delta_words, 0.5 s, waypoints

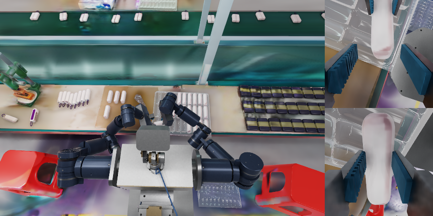R -18 1141 498, -17 98 -5, 28 0 -96, 26. L -85 1112 482, 41 90 12, 29 0 -96, 46. Camera 1243, -2 88 47, 100 2 0

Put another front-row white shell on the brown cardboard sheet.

R left 2 tipaway 0 close 21 L right 20 down 34 ccw 1 close 1
